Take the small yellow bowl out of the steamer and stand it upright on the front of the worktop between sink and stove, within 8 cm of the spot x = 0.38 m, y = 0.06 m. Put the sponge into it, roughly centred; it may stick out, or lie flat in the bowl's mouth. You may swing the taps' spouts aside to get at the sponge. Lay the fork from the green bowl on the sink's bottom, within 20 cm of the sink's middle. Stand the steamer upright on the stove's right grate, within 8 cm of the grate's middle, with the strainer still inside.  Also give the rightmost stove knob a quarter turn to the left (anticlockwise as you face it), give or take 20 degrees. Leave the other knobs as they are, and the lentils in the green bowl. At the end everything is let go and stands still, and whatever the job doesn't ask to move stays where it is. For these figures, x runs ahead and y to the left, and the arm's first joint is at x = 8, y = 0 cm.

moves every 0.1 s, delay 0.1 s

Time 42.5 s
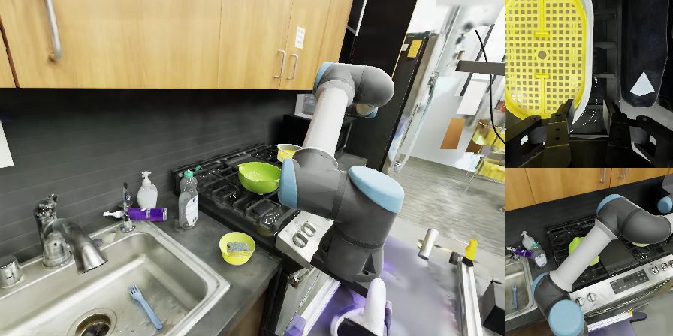C524 R611597566481598505558507581033

R588517437508496502500
R588525438508496503500
R585532441508496503500
R583538443507496503500
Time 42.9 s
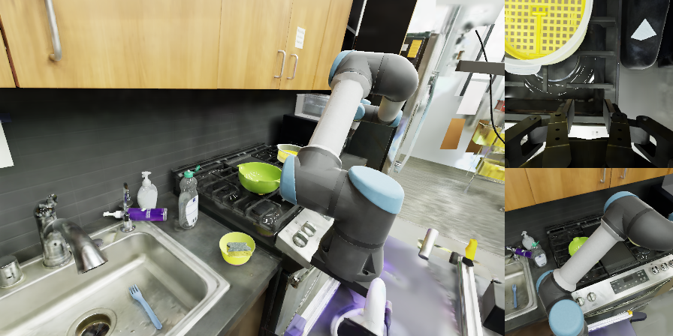C524 R632602552479597510555503583033

R574537450507497502500
R565535456506497502500
R551528466505498501500
R539523473504499501500
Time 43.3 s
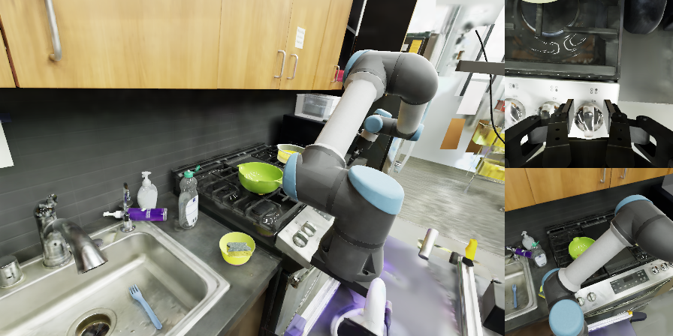C524 R649610540476596515553500585033

R526517482
R516512489
R509508494
R505506497
